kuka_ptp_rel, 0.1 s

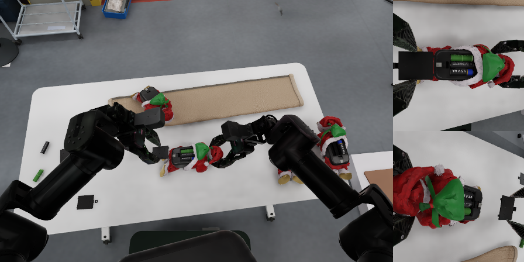R joints -41 -39 52 -87 -6 16 68, 438 -80 59, -10 64 -77, 99 15 0, 47. L joints -41 35 -45 -107 -21 54 -89, 435 104 122, -6 -41 -91, -100 -3 8, 46. Camera 152 -10 922, 41 -2 -91, -1 -100 1

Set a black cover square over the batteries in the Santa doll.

R: GRIP(2.8)
L: GRIP(36.0)
